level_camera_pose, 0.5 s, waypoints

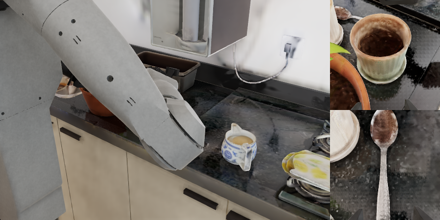R 16 568 1105, 24 71 66, 91 8 -41, 40. L -241 499 1127, 86 50 -4, -5 1 -100, 33. Camera 660, 0 47 88, 100 0 0
R504642526524571566591508459040 L440625532586550496495501400033

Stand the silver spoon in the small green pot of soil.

R506662534524572565590508458041 L440625532586550496495501400034
